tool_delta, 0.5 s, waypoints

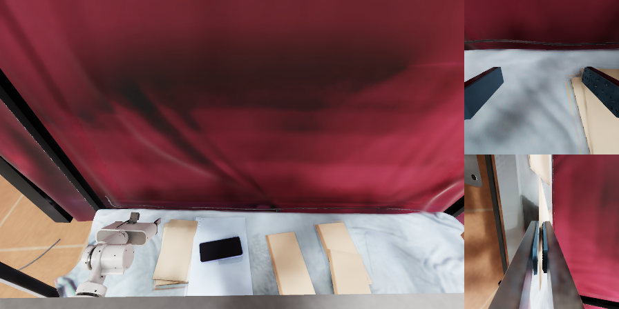R 371 830 115, -18 23 96, 4 -97 24, 3. L -349 793 435, 3 71 71, 100 0 -4, 94. Base. Camera 865, -1 70 71, 100 1 0

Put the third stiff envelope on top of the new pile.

R501530497501500500497 L500500500
